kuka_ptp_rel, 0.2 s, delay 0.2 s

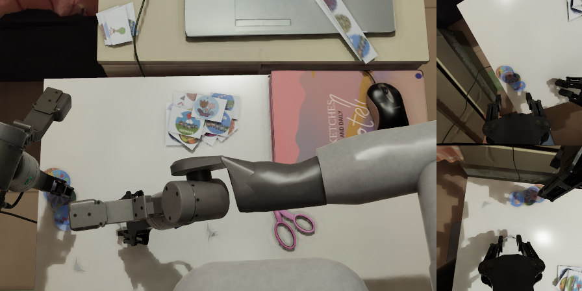R joints 64 4 -101 -97 61 50 -2, 211 211 58, -3 52 -85, 99 13 4, 30. L joints -102 83 121 -122 -133 63 49, 269 330 104, 0 0 -100, -33 -95 0, 55. Camera 121 49 1098, 21 0 -98, -2 -100 0

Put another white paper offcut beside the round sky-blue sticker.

R: PTP_REL {A1 -1.94, A2 -0.75, A3 -0.25, A4 0.97, A5 -0.90, A6 -1.38, A7 -1.36}
R: GRIP(23.6)
L: GRIP(56.6)
